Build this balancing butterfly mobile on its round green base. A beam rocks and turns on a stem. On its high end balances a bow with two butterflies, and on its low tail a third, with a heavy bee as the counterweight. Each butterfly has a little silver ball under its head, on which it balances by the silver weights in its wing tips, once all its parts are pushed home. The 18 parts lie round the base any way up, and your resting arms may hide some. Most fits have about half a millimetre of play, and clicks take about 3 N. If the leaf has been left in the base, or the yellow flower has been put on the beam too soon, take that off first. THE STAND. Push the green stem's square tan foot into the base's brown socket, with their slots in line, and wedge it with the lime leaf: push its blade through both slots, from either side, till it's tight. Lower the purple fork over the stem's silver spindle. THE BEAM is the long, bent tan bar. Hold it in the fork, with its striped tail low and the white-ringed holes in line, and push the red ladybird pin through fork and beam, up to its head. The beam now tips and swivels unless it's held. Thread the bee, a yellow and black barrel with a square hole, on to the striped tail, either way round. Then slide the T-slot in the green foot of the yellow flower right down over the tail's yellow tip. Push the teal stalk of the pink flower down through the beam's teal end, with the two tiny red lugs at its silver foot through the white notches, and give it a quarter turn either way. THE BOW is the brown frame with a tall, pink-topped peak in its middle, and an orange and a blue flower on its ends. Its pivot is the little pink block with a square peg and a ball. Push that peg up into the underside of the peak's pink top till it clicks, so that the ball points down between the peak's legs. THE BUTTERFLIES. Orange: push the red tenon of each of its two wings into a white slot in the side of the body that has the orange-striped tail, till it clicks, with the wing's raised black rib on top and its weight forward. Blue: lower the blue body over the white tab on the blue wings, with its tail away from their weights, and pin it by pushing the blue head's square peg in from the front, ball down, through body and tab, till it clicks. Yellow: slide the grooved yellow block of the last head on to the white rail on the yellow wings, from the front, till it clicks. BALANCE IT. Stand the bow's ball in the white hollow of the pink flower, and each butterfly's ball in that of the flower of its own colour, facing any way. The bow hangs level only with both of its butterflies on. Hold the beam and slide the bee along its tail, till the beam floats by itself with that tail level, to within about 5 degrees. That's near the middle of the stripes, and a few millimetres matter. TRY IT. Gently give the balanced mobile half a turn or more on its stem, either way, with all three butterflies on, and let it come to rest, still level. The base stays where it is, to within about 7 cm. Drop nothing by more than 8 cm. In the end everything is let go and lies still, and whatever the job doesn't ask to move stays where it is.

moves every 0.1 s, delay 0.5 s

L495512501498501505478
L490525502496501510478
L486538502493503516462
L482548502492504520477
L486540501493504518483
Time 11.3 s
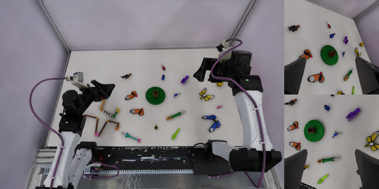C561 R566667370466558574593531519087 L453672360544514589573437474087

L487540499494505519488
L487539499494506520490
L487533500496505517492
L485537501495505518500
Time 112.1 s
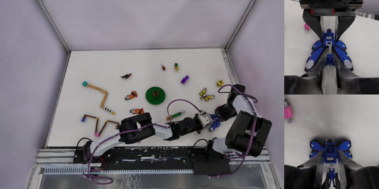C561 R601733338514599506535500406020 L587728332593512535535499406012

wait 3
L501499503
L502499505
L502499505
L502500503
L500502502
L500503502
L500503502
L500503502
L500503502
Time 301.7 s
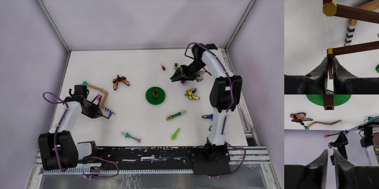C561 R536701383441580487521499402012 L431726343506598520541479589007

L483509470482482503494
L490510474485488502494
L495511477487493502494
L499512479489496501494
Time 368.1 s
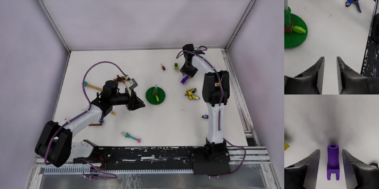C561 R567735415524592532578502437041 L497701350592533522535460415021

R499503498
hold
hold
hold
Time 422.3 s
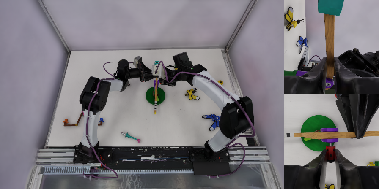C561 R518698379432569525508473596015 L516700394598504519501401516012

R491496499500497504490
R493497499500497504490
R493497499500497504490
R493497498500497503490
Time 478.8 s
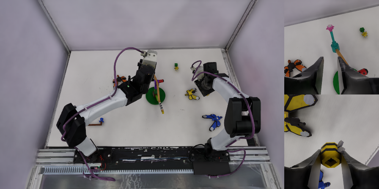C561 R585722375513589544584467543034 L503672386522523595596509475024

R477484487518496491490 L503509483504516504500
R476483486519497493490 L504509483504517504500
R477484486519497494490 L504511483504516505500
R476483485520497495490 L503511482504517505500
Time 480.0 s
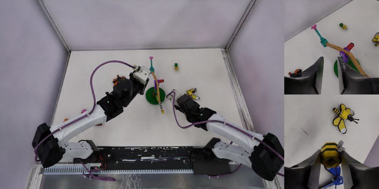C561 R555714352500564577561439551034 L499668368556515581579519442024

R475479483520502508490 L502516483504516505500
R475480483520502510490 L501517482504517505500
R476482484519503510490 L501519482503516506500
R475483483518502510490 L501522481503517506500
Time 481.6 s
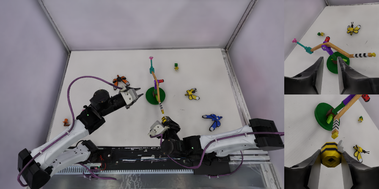C561 R520704328462524589565438544034 L494667348586508550544536418024

R502502511504505498490 L503521503497501504500
R501502507503504498490 L503511503
R501502504503504498490 L502503501
R502502503502504498490 L501498500
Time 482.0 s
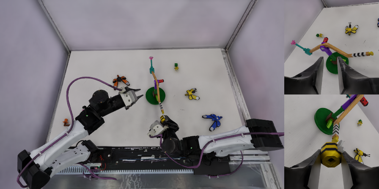C561 R519703331463520591567438541034 L495669347587509548542537417024

R502503503502504498490 L501497500
R502503503502504498490 L501497500
R503502503502504498490 L501498500
R504499503502504499490
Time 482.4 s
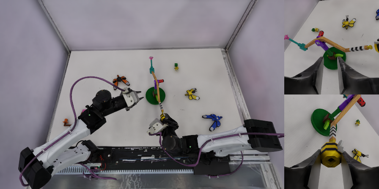C561 R519703332464519591568438539034 L495674348587514547540536416024

R504496503502503501490
R504496503502503501490
R502498502
R502500501
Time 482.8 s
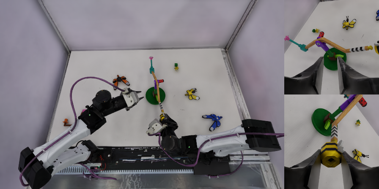C561 R519705332465519592566436539034 L495673348587512547540537416024

hold
R501502500
R500502499
R500502499
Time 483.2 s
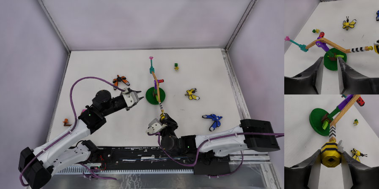C561 R520703333467517593568436536034 L495673348587512547540537416023

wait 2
R500503502
R500505504
R500505505
R498503503
R495500501
R494499500499498502490
R494500499499498502490
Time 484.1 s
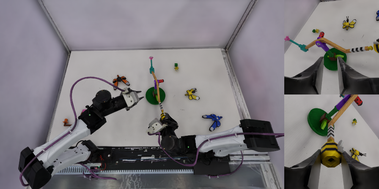C561 R521705334469517593568435534034 L495673348587512547540537416023

R494500499499498502490
R495499499499498502490
R495499499
R497499500
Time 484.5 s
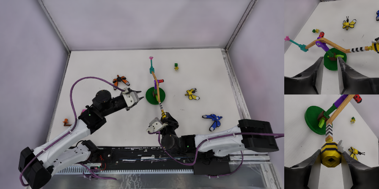C561 R521705335470517594568435534034 L495673348587512547540537416023

R498498500
R499498500
hold
hold
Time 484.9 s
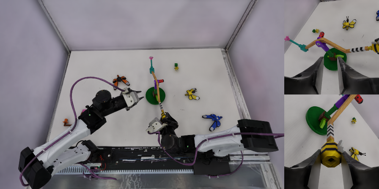C561 R520705334468517593568435535034 L495673348587512547540537416023

hold
R499498500
hold
hold
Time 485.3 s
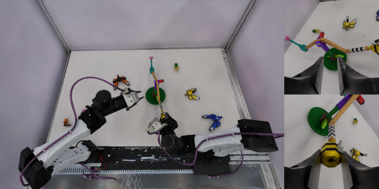C561 R520705334468517593568436536034 L495673348587513547540537416023

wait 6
R499498500
R499498501
hold
hold
hold
hold
R502501500
R502501500
R502501500
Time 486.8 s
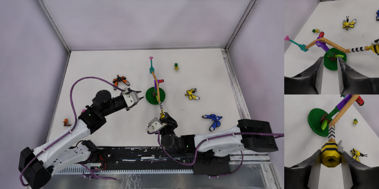C561 R520704334468517593569437535034 L495673348587513547540537416023

R502501500
R502501500
R502502500
R502502500
R502502500
R502501500
R502501500
R502502500
R502501500
R502501500
R502501500
R502501500
R502501500
R502502500
R502502500
R501502500
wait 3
R500500501
R500501502
R499501503
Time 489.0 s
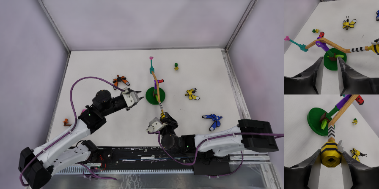C561 R520705335468517593568436535034 L495673348587513547540537416023

R498502503
R497502504
R496503506
R496504508
R495504509
R494503506
R494501504
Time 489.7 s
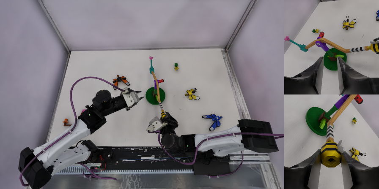C561 R521705335469517593569436535034 L495673348587513547540537416023

R495498503
R496498503
R497498503
R497498503
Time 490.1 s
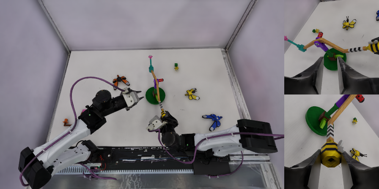C561 R520707337468518593567435536034 L495673348587513547540537416023

R497498503
R498499502
R498498501
R499498501
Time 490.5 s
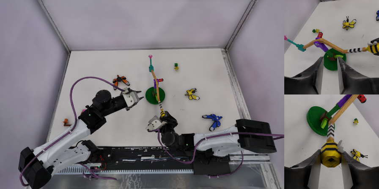C561 R520707337468518593567436536034 L495673348587513547540537416023

hold
hold
hold
hold
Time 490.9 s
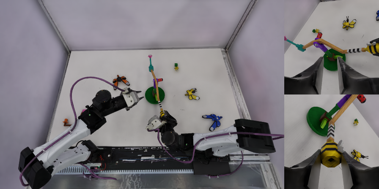C561 R519707338468518593568436536034 L495673348587513547540537416023

hold
R500499497
R500499494
R501499494
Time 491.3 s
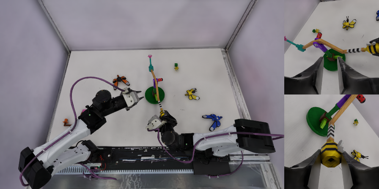C561 R520707338468517593568436536034 L495673348587513547540537416023

R501499491499499499490
R503499489
R503499489
R503496492
R502496494
R501497494
R500497494
R500496494
R499496495
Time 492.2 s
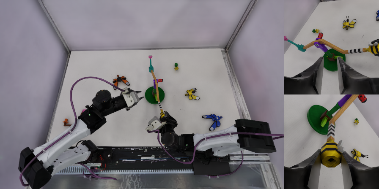C561 R520707336468518593567435536034 L495673348587513547540537416023

R499497497
R499498499
hold
hold
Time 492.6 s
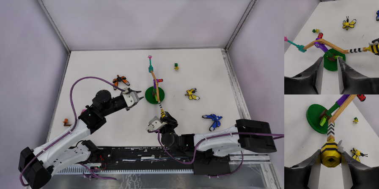C561 R521707336468518593567435536034 L495673348587513547540537416023

hold
R497499500501500501490
R494499500502501501490
R491498500503501501490
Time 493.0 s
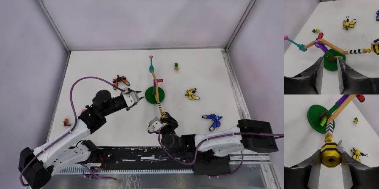C561 R521706335468519593568436536034 L495673348587513547540537416023

R489499501503501501490
R492500502
R496500504
R498499503
R498501503
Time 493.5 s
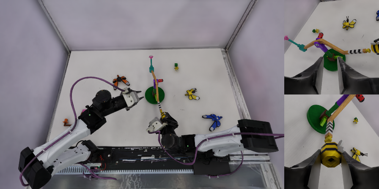C561 R519706335468517593568436535034 L495673348587513547540537416023

R499502503
R500502503
R500503503
R500503502
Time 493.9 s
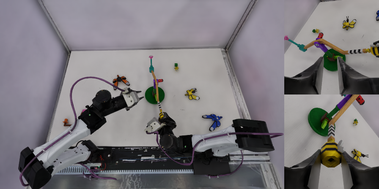C561 R518705335468516594569437534034 L495673348587513547540537416023

R500503501
R500502501
R501502501
R501502501
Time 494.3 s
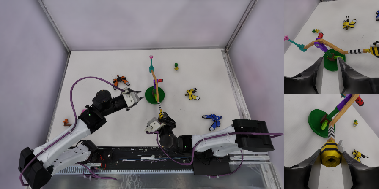C561 R518705335468515594569436534034 L495673348587513547540537416023

R501502500
R501502500
R500502500
R500502500
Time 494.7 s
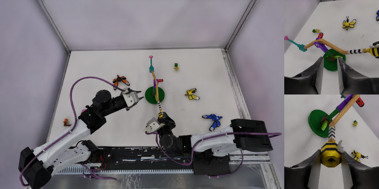C561 R517705335468515594569436534034 L495673348587513547540537416023

R500502499
R500502499
R500502499
R500502499
R500502499
R500502499
R500502499
R500502499
R500502500
R501502500
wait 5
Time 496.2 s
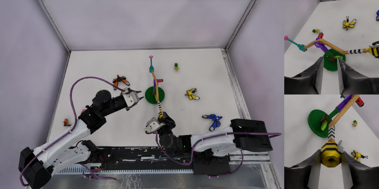C561 R517706335468515594569436534034 L495673348587513547540537416023

hold
R500500501
R500501502
R500501503
R500501504
R500500504
R499499503
R498498503
R499497503
R499497502
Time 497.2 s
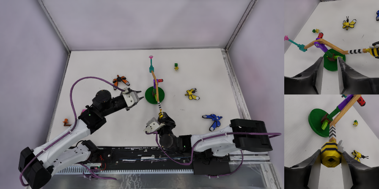C561 R518707336468516593568435534034 L495673348587513547540537416023

R500497502
R500497502
R500498501
R501498501
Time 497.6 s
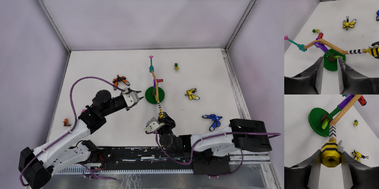C561 R518707336468516593568435535034 L495673348587513547540537416023

hold
hold
R501498499
R501498497
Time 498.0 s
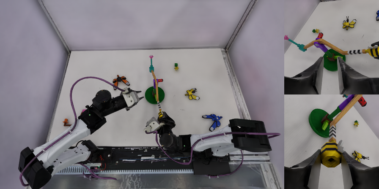C561 R517707336467516593568436535034 L495673348587513547540537416023

R500496497
R500495497
R500495498
R499496500
R499496501
R498496502
R498496502
R498496502
